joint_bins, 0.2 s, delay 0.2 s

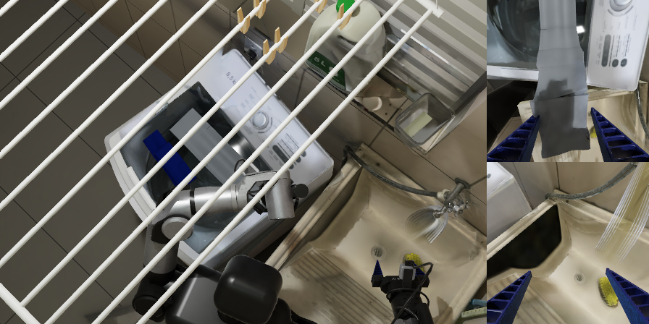R joints 39 -66 -57 -123 -107 57 -113, 339 -409 306, 73 33 -60, 38 -92 -3, 103. L joints 31 178 81 -72 132 97 -38, 360 20 459, 18 13 -97, 91 -40 11, 67. Camera 14 -37 2201, 23 9 -97, 39 -92 0

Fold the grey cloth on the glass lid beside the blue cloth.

128 128 128 128 128 128 128 255 128 128 127 131 126 131 130 64
